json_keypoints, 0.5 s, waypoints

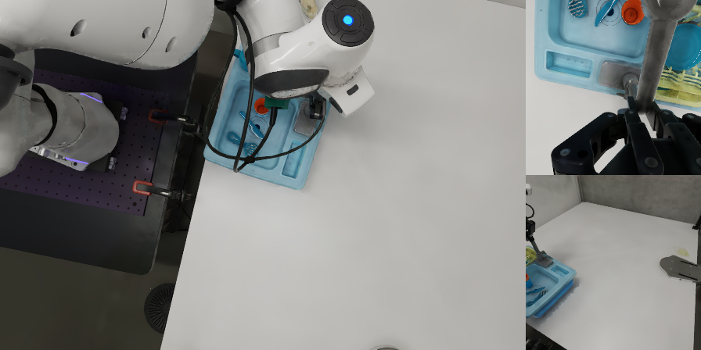R 501 163 244, 1 -1 -100, -8 100 -1, 18. Camera 434 -72 1053, -1 6 -100, 98 20 0
{"arm": {"points": [500.1, 165.1, 363.5, 502.9, 144.4, 243.8, 500.0, 182.5, 243.2]}}

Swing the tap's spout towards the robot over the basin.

{"arm": {"points": [485.5, 165.9, 403.8, 488.5, 113.3, 283.8, 481.8, 218.7, 283.9]}}
